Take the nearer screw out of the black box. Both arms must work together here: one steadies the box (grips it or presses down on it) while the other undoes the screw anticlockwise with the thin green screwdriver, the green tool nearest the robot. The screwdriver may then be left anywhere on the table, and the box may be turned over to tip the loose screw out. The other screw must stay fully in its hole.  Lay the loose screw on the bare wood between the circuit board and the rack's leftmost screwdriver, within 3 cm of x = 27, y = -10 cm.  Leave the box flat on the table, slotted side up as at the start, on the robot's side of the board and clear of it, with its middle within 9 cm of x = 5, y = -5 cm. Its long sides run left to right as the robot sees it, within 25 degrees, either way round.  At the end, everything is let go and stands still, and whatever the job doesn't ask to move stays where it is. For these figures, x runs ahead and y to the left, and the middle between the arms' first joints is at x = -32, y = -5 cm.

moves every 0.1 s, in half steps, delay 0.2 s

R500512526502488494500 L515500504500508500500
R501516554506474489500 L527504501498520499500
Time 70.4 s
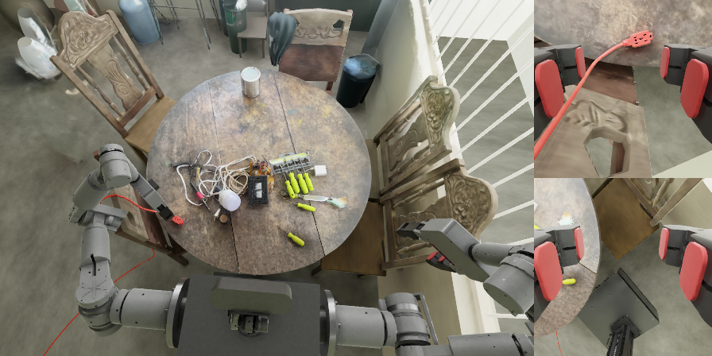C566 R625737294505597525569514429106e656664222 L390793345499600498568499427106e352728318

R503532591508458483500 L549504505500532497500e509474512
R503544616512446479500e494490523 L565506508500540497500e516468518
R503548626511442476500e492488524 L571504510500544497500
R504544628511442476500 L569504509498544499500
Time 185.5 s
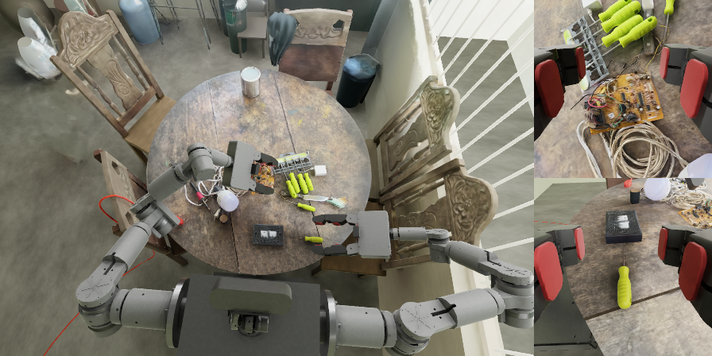C566 R555801317411544509511502599106e666703263 L508797381556581516480532407106e397737326

R504494501
hold
hold
hold
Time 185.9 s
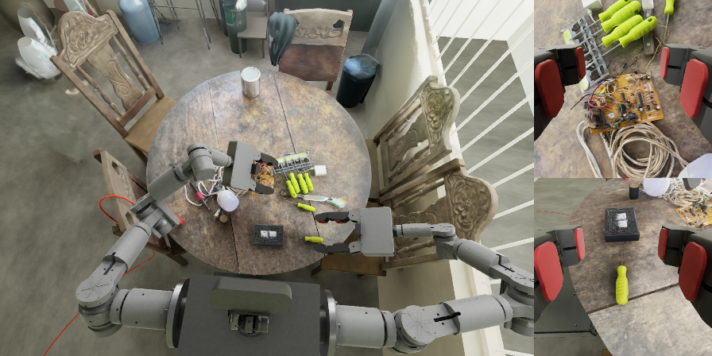C566 R556798318414550509511501599106e667697258 L508797381556581516480532407106e397737326

hold
hold
hold
hold
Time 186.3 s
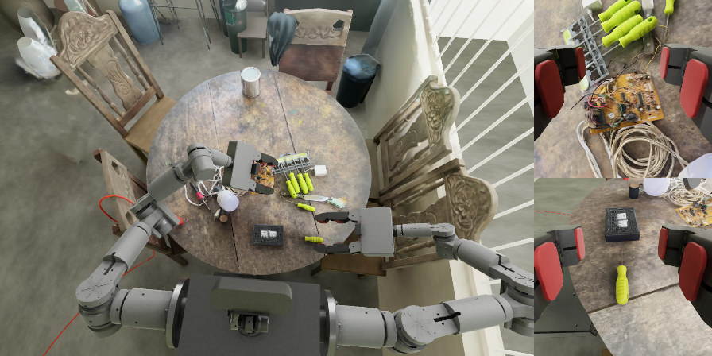C566 R556798318414550509511501599106e667697258 L508797381556581516480532407106e397737326

hold
hold
hold
hold
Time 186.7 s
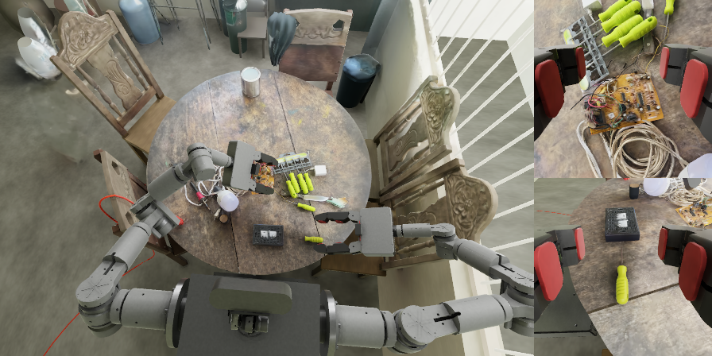C566 R556798318414550509511501599106e667697258 L508797381556581516480532407106e397737326

hold
hold
hold
hold
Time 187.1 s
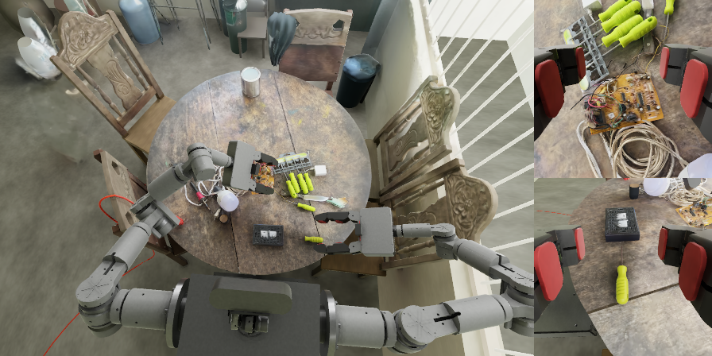C566 R556798318414550509511501599106e667697258 L508797381556581516480532407106e397737326

done
